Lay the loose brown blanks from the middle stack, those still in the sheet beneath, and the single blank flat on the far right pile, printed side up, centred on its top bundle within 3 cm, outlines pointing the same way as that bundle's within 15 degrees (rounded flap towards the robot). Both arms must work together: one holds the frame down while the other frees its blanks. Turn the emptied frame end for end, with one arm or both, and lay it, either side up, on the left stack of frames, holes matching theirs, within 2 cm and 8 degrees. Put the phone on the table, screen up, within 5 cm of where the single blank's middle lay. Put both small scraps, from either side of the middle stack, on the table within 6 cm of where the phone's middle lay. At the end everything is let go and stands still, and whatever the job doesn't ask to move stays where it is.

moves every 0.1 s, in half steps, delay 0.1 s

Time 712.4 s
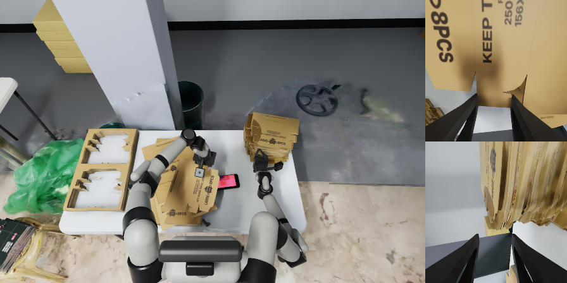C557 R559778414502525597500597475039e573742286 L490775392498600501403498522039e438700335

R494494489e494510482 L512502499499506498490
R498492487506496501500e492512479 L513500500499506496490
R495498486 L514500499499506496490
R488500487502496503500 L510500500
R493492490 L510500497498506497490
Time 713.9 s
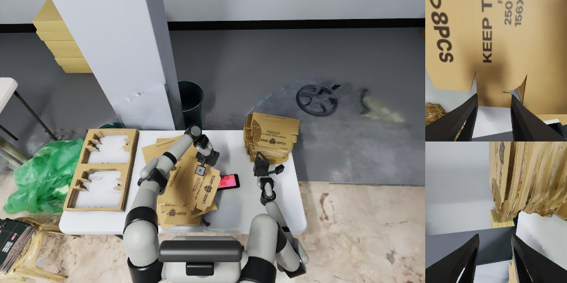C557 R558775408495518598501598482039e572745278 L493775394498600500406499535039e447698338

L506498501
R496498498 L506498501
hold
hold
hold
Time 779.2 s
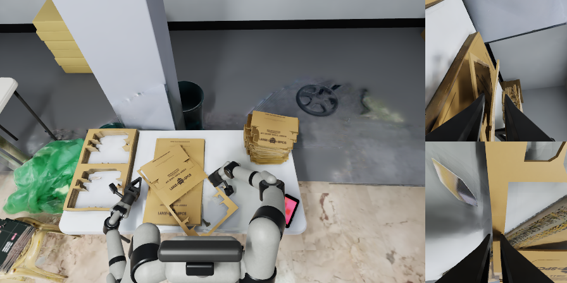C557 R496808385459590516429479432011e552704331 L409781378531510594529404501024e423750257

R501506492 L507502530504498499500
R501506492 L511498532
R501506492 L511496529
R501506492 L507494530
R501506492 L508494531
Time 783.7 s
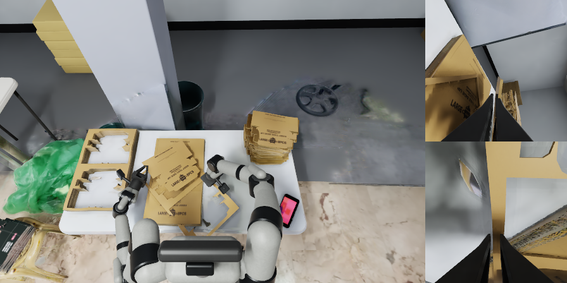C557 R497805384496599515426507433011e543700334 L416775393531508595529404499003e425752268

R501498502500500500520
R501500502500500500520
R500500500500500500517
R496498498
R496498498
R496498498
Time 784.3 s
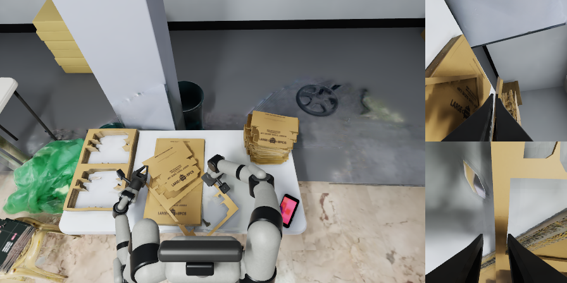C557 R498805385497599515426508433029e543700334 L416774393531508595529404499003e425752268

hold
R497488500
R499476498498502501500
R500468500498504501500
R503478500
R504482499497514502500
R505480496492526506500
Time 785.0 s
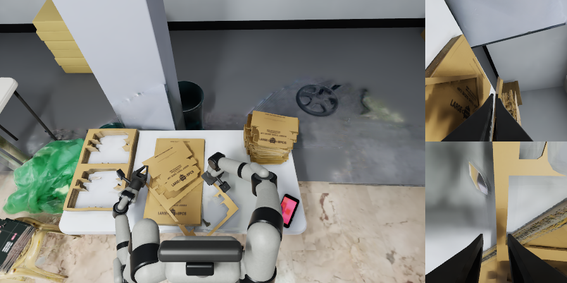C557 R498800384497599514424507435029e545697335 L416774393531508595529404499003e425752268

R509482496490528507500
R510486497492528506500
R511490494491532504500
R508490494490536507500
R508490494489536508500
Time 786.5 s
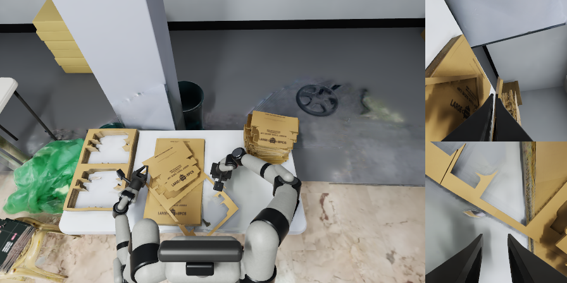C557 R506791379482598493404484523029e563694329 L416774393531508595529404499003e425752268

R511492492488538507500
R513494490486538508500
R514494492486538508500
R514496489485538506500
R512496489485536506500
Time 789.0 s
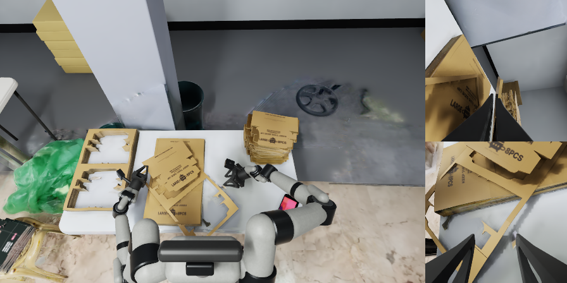C557 R513780373424565498518524595049e586694311 L416774393531508595529404499003e425752268

R502500496486520511500 L530496500500498493498
R502498496487520512500 L532498499501498494498
R500498497485520514500 L530498500502496493498
R500498497485520514500 L528498501500496493498
R500498497487520512500 L528498501500498493498
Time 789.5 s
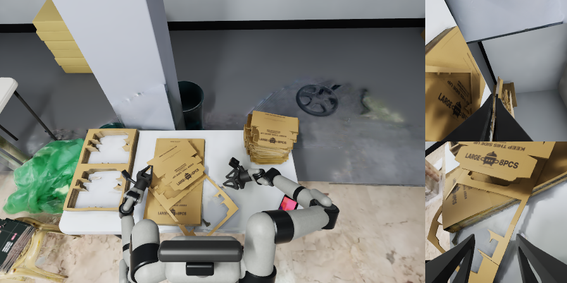C557 R513779372417555504530538588049e588696308 L423774393530506595523403499003e430754266

R500500497488520514500 L528496501501498492498
R502500496486520515500e510516483 L528496501500496493498
R499500496486518515500 L530498500500496493498
R499500496486518515500 L529496499502496493498
R500502497486518515500 L527498500501496494498
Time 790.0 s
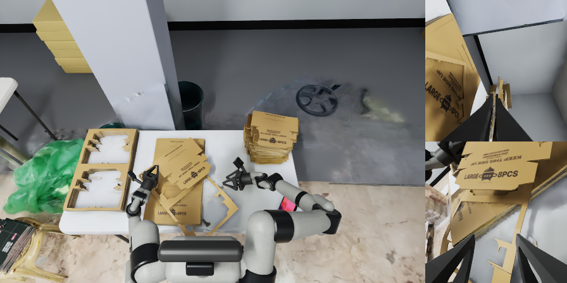C557 R513778372412545513537551577049e590698305 L430773393529504596517402499003e435755265

R500500497486518515500 L527500500499498496498
R499496498488518517500 L528498501500498493498
R497496500488518517500 L528496501501496494498
R500498500489518516500 L528498501501496494498
R499498498489516516500 L524500499499498496498
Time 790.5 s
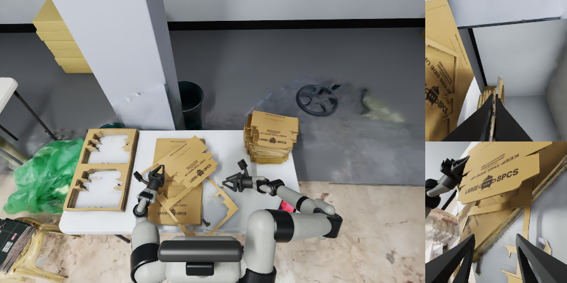C557 R513777371409536521540564566049e591700303 L437772392527502596511401499003e439757264

R499498498490514513500 L520500500499498496498
R500498500491512512500 L520500500
R498498501493512510500 L518500501500498497498
R500498500493512510500 L516500501
R499500498493510508500 L516500501499496498498
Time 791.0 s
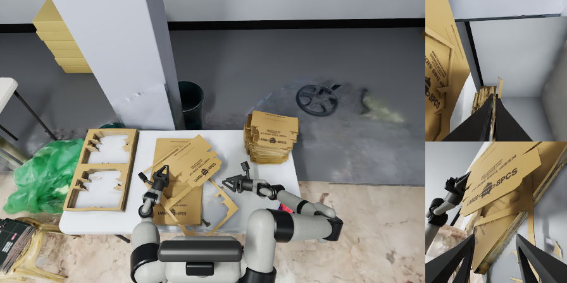C557 R513776371408527529539573556049e592702301 L442771392527501596507400499003e443757263

R500500500493510508500 L516500501
R498500501494508509500 L513500500500498497498e499500496
R499500498495508506500 L510500500e496498498
R500500500496506505500 L510500500
R499498498496506505500 L510498500
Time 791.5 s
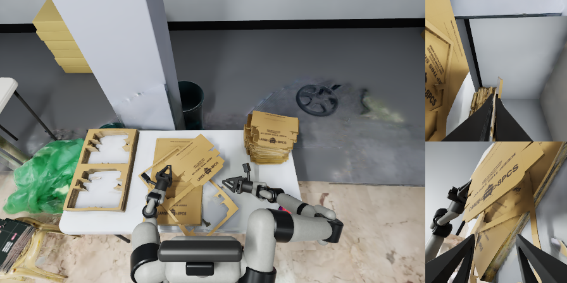C557 R512776371409523534538579549049e592703299 L446771392525501597504400499003e444758262

R499500498495506506500 L508498501500500500498
R499500498495506506500 L510500500500498497498
R499500498495506506500 L510500500
R499500498495506506500 L511500502
R499500498496506505500 L508498501
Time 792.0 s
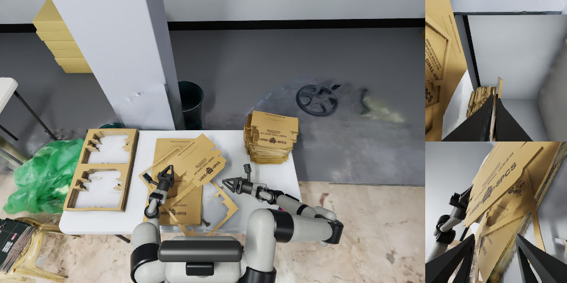C557 R512775371410520538536582544049e592704298 L448771392525500597502400499003e445758261

R499500498496506505500 L510500500499498498498
R499500498495506506500 L511498502
R499500498495508506500 L511500502
R500500500496506505500 L506500501500498500498
L503500500
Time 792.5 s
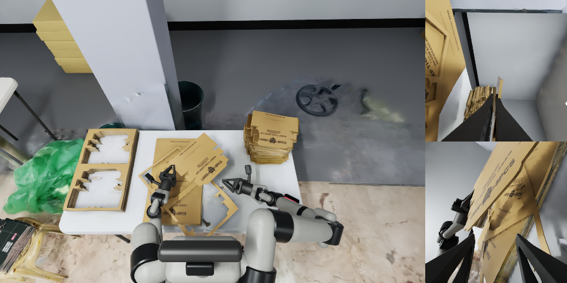C557 R512775371410517541535585541049e592704298 L450771392524500597501400499003e447758261

hold
hold
hold
hold
hold
hold
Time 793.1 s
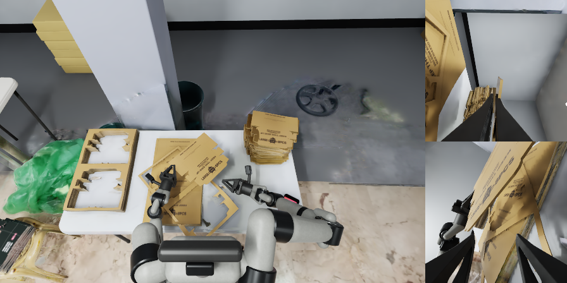C557 R512775371411516542534585539049e592705297 L451771392524500597500400499003e447758261

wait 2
R499498498493510510500
R499496498486520521500
R496498495481524524500
R496498495481524524500
R498498494482526523500
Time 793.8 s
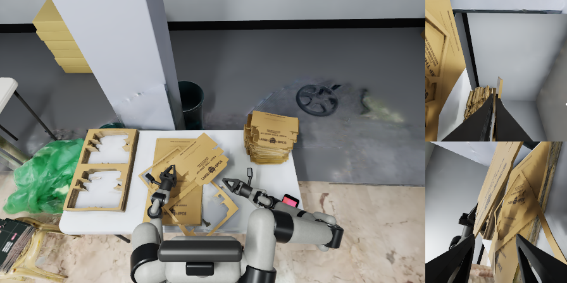C557 R512774372415510551527592528049e593706296 L451771392524500597501400499003e447758261

R497498492483526525500
R497500492481524524500
R496502491481522524500
R496500491482524526500
R494500489482524526500
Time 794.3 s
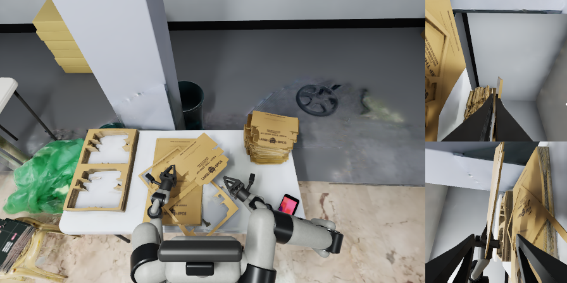C557 R512772373429501571509599507049e593710292 L451771392524500597501400500003e447758261

R481500494489516516500
R472500503496508505500
R466498521e485540496
R460498527e480546497
R463498527
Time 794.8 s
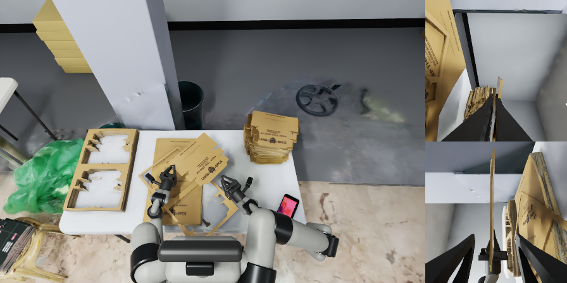C557 R510772374438500578501600500049e591715290 L451771392524500597501400500003e447758261

R466500521
R478504521
R488500514
R488496514e491520494
R487498512e490524493
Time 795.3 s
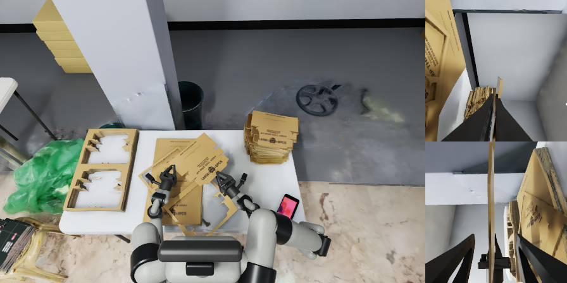C557 R504772380438500578499600500049e587722291 L451771392524500597501400500003e447758261

R485502506
R479502498
R484502505
R485502506
R486504505e489520496
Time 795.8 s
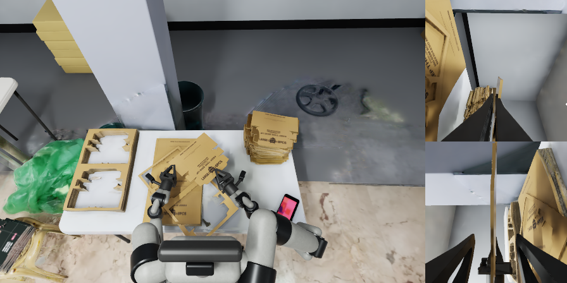C557 R502772382438499578499600500049e586725291 L451771392524500597501400500003e447758261

R488500504500498497460e492516493
R493500500500498500460
R489498496500498500465
R489498496500498500486
R492500496
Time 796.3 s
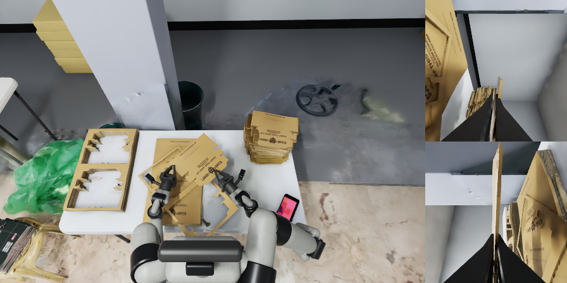C557 R501772384438500578500600500003e584727291 L451771392523501597502400500003e447758261

R492498496
R493498498
R494498499
R494498499
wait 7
L504500499
hold
hold
L503498500502502499538
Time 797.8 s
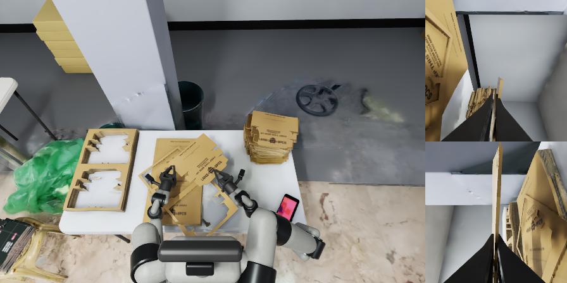C557 R501772384438500578501600500003e584727291 L450772392523501597502400501003e447758261

L503500500502502499538
L503500500500502500528
L497502500498500501508
hold
hold
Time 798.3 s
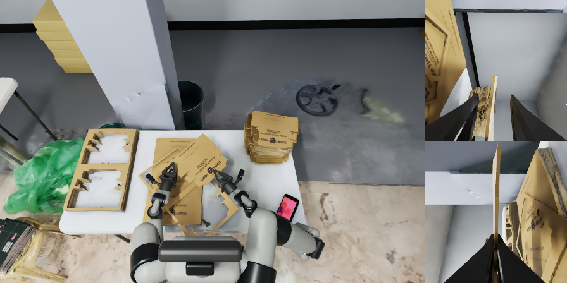C557 R500772384437501578501600500003e584727291 L451771392524500597501400500039e447758261

hold
L496502488
L495502476
L492502469
L491510467
R512498506502506499498 L493506478504504505517
R521496512503512498498e498514484 L495504486506510508517
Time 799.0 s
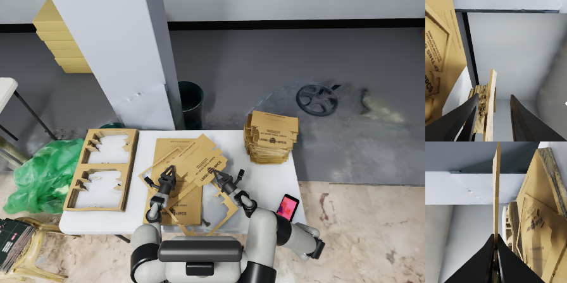C557 R500772384438500578501600500003e584728290 L450770387524499597501400499042e447757257

R528494517505516496498e497516480 L493504490507510510510
R532498519502518493498 L493508490506510511500
R528496517502514496498 L496508491504510509500
R527488520505514496498 L494506495504508509500
R531488522505516494498 L494506499506506508500
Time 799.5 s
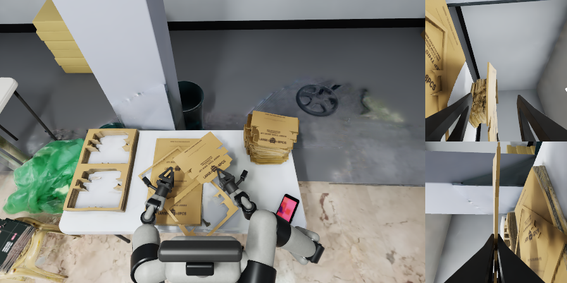C557 R505772386447501585504600501003e584730288 L449770385533496594506400493055e442756255

R531490522505516494498 L496508501506506508500
R530492520504516495498e494514489 L496508501503508508500
R530492520504516495498e493516488 L496506501503508508500
R526492518505516496498 L494504502504506509500
R526492518505514496498 L496506501504508509500
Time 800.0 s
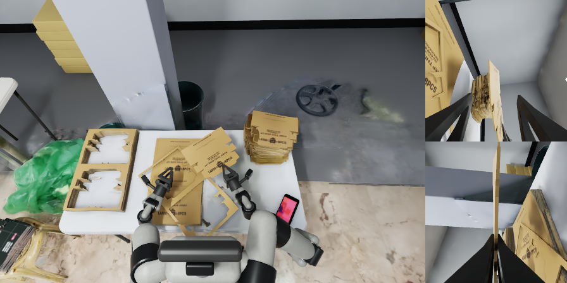C557 R512770390458501591508600503003e583731286 L449770385539493592511401488055e438756257

R531490522504516495498 L496508501504508509500
R531490522504516495498 L494508502506508511500
R529488523505516496498 L497506502506508511500
R519490516503510498498 L496506501503506508500
R524494515503510498498 L496506501503506508500
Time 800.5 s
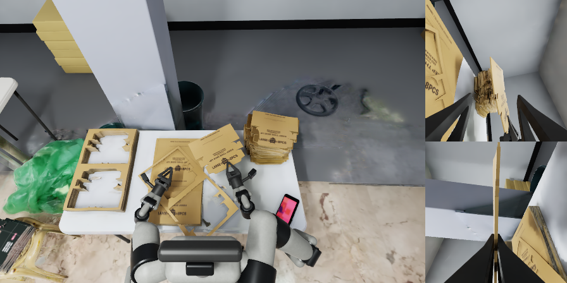C557 R518769394469499595512599505003e582733286 L448770385545492589516403483055e433755259

R530494517502512499498 L494508502504508509500
R536494521502514496498 L492506503504508509500
R533496521500514497498 L494504505506508508500
R533496521502514499498 L495506504507510510500
R537496523502514499498 L497508502506510511500
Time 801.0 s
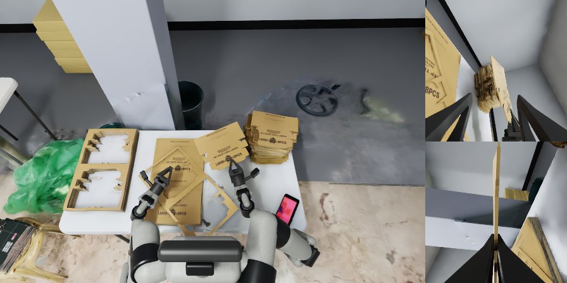C557 R523768397477498597513599505003e581734286 L448770386551490585520405477055e429753261

R538500521500514497498 L497506502506510511500
R537500520499514498498 L495506504507512512500
R537498520500514500498 L494508505507512512500
R538498521502514499498 L496506505507512512500
R533500518500512497498 L498506504507510510500
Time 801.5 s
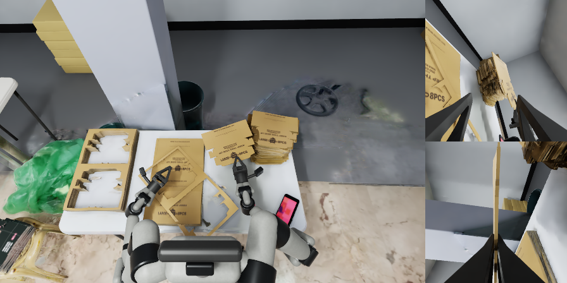C557 R530767401487498599514599504003e580735286 L446771388559490580526408469055e424751265

R533500518499510498498 L497508502508512511500
R536496521500512500498e490512497 L495510504508514514500
R539494523500514500498e489514498 L492506506508514514500
R533498518500512500498 L493502508510514513500
R531506515498510501498 L495506506510512513500
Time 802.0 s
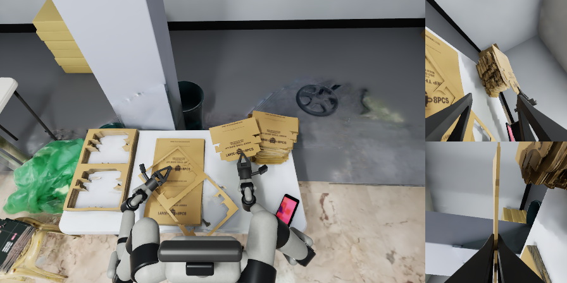C557 R536766405495498600514599503003e578737287 L446771389569490572530413460055e418748271

R540504517498512501498 L495506506510512513500
R540500517498512501498 L494504505510512513500
R538500517498512501498 L490504507509512516500
R531498515500510500498e489512498 L492504506507508512500
R530496517500508500498e488514497 L494504505507508510500
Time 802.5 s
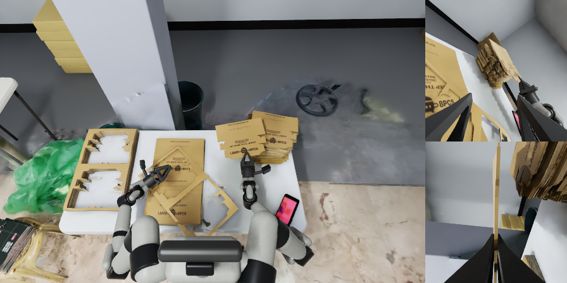C557 R543767407502500600512599500003e577738287 L446771390577493563533420450055e414745276

R532498516498508501498 L494506502507510510500
R531506515497508502498 L492506503508512511500
R535504517498510501498 L491504504510512513500
R531502515498510501498 L494504505508510511500
R532498516500508503498 L494504502508510511500
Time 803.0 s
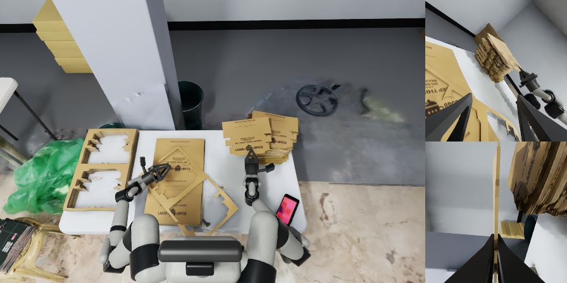C557 R549767411508501600511599498003e575740287 L445772391583495556534426442055e411742281

R536494518500510503498e486512501 L496506501508512511500
R540496520498510501498e482514503 L491506502508512511500
R530500517500508503498 L491504502508510511500
R527506513500508503498 L491504502508510511500
R532504513498510501498 L494506499507512512500
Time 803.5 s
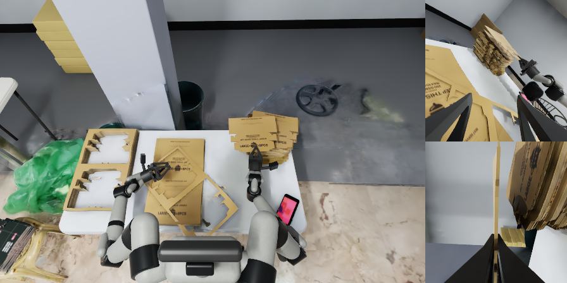C557 R555767414515502599508600497003e572742288 L444772392588498548534433434055e409739285

R535498517498510501498 L493506500507512512500
R539494519498510504498 L493504500508512511500
R542492519500510503498e483510508 L493506500508512511500
R535496517500508503498e479514506 L493506498508510511500
R528502514500508503498 L493504498508510511500
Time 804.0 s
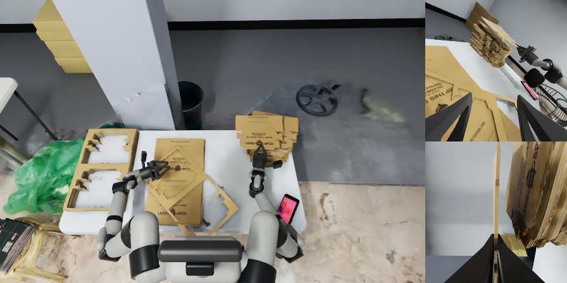C557 R562767417521503598505600495003e571742290 L444773392592503539533439428055e408736290

R527508513497508502498 L493506498508512511500
R535506514497510502498 L493508498507512512500
R539492519500510503498 L493506498508512511500
R536490518500510503498 L495504496507512510500
R535496517500508503498e480508513 L492508496508512511500
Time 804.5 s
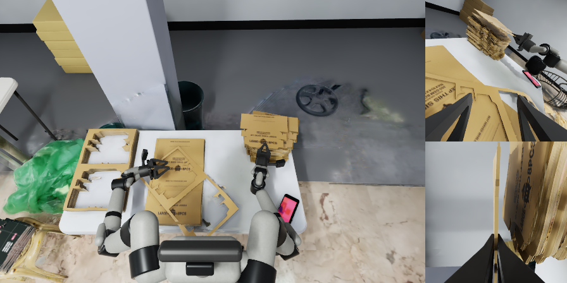C557 R568768420527506596502600493003e568744292 L443773392595509530531447421055e407733293

R533502518500508503498e475510513 L495506496510514513500
R532506516497508502498 L494506495510514513500
R528508517497508502498 L494506495510514513500
R524496515500506503498 L496506495506510508500
R522498516 L496506495504512509500
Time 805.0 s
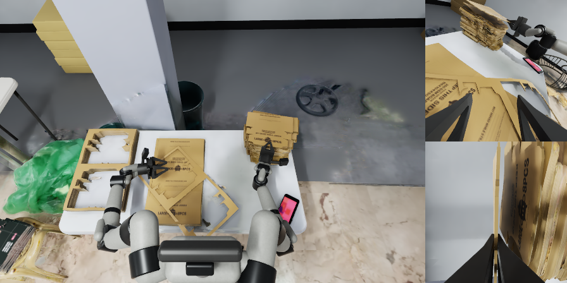C557 R574770424533509594500600491003e564744296 L442774392596516522527456414055e407731297

R520508520501504502498 L497508492508516511500e493480518
R524514522500506500498e473502525 L495506494511516514500e493476520
R520508520e476502521 L492504493510514513500
R512508519 L488506491508514514500
R507514520 L490510490508514514500
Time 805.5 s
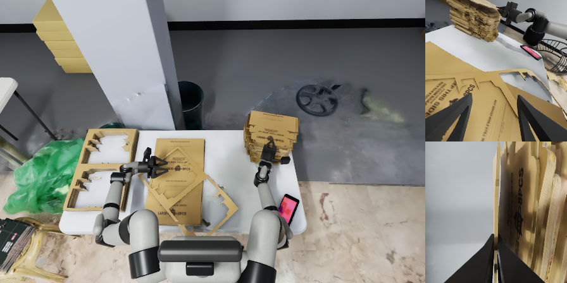C557 R578773428535509593498600491003e561744300 L442775391596524512520464409055e406727301

R512518519 L491508492510516513500
R512516519 L492510489508514511500
R510506513489500506518 L495510486512520516500e493474518
R508502507476498511518 L496514481515528524500e493468520
R507498502470496513514 L483510480517530527500
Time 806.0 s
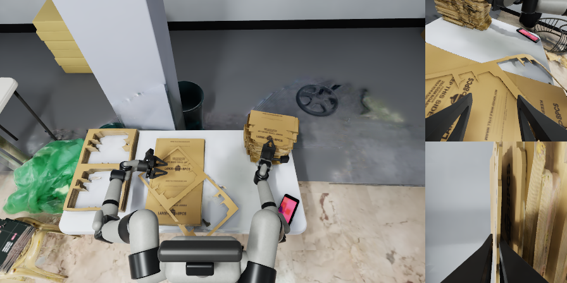C557 R578777431534515593496599486012e559742305 L442778388594535500509474404055e406724304

R510492503471494511500 L477506482519528526500
R506494501471494511500 L483514473516528525500
R504496502470494510500 L487516470516530525500e486470505
R498494491484492505500 L491512472513526520500e488468507
R496494481500494500500 L488504487509516516500
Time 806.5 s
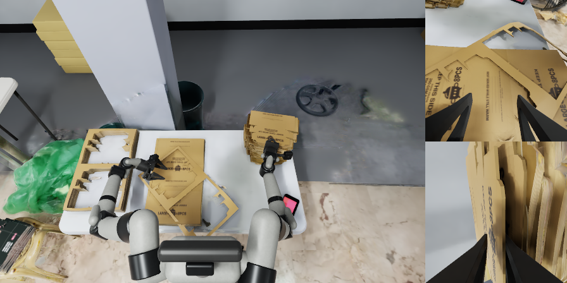C557 R579776431527540587488592461019e565738307 L440780382583554484488489401055e404719306

R498508467502494499500 L480504493511510514500
R500522460500496500500 L489506488510512513500
R504512472 L496508488507510510500
R501504477504496499500 L493510488507512510500e493476508
R504502475506496498500 L492508486508514511500e492470506
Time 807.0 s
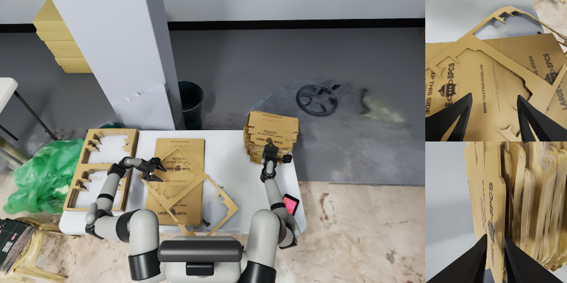C557 R576777425522539589490592462019e568740300 L439781379576562480479494402055e402715306

R503504470508494497500 L486504488510512513500
R503512468506494498500 L483504490511512514500
R507508475 L490502493508510511500
R506502478506498498521 L495506486507510510500
R503498473513494498521 L492508483510514513500
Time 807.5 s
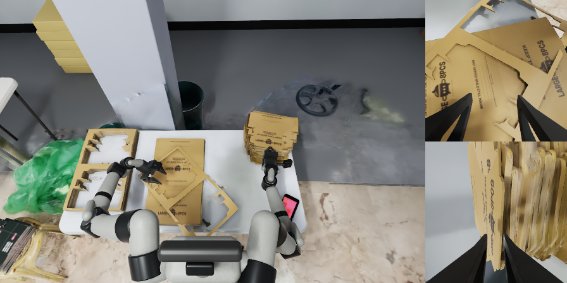C557 R575778419519534592493594467019e570742293 L437782377568569477471497404055e400711306

R502500469513492498512 L490510483511516514500e491474502
R504512465509494498500 L491508484510514513500e492472503
R501500472509494498500 L489502488510514513500
R503488473509492498500 L483504488510514513500
R504484475509492498500 L490504487511516512500
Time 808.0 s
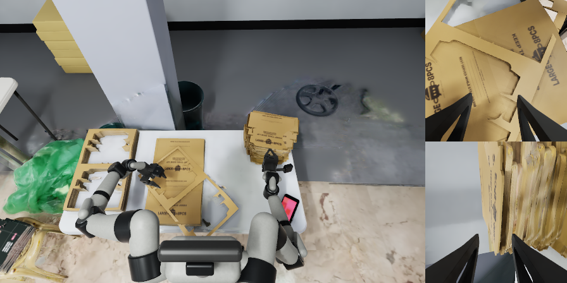C557 R573776413512522597497597478039e572745283 L436784372557578475459500409055e398706305

R503486473508494497500e495512464 L492508483510514513500
R502496479506496498500e487514472 L493506488506510508500
R503502488 L489506486510514513500
R502504496 L488510477514522519500
R506498501 L492508479511520514500
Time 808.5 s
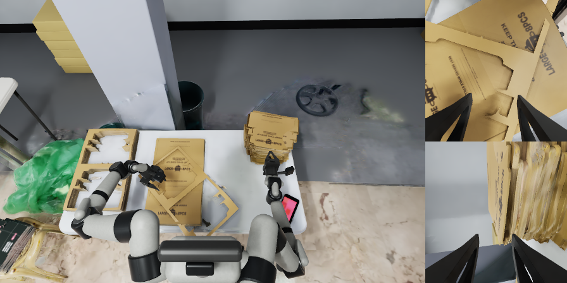C557 R572774408508517598498598483039e572746277 L435786369546585475448502414055e397703304

R507496502 L488508481511518514500
R507496502 L486510478513520518500
R506498501e486510498 L493508480510516513500
Re484510499 L489508486510514513500
R500506497 L486512485511514514500
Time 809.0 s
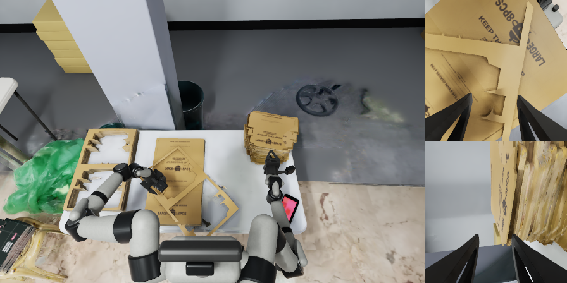C557 R573772409508515598499599485039e571747277 L434788364531592476435503424055e395700301

R499510496 L492510486506512511500
R502506499 L491512492504508509500
L491516492506508508500
L494516489505508506500
L493514490505506506500
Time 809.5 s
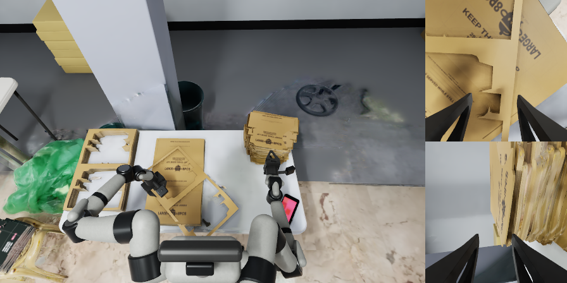C557 R573773409509516598498599484039e570747277 L433790362522595480429502430055e394698300

L494516489502506506500
L494516489502506506500
L495514494
L501514494
L499514498
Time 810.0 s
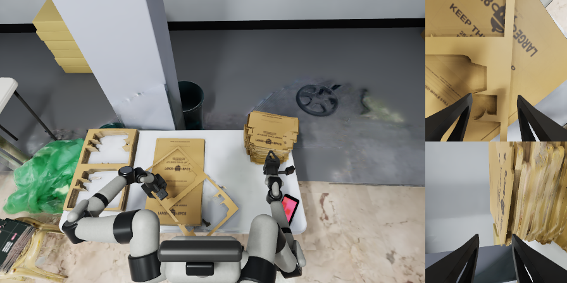C557 R573773409508516598498599484039e570747277 L432792361517597481426500433055e394699300

L499514498
Re492506499 L500514500
Re492506499 L496516498
L498516497
L499516498
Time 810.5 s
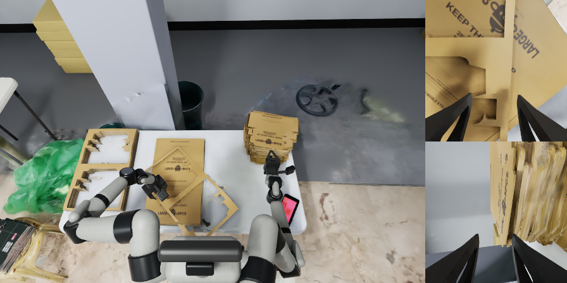C557 R573773409509516598499599484039e569748277 L433794360517597481426500433055e394700300

L499516498
L499516498
L499512498
L499508498
L497506500
